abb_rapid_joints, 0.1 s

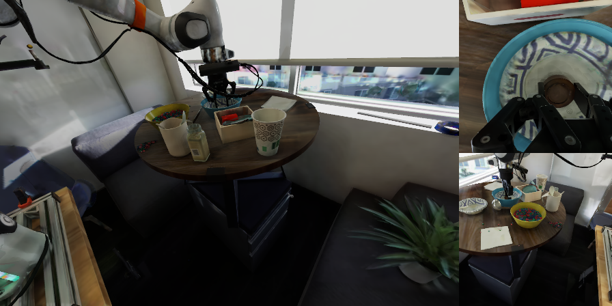R joints 16 41 -23 -80 14 119 -59, 727 -19 41, -1 -5 -100, -77 64 -3, 44. Camera 278 -525 301, 53 59 -60, 68 -72 -11
MoveAbsJ [16.0,41.4,-22.9,-79.6,14.4,119.2,-59.0], vmax, fine, tool0;
g_MoveTo 44.1;

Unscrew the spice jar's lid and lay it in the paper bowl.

MoveAbsJ [14.6,41.8,-21.6,-79.3,16.6,119.3,-60.4], vmax, fine, tool0;
g_MoveTo 54.4;
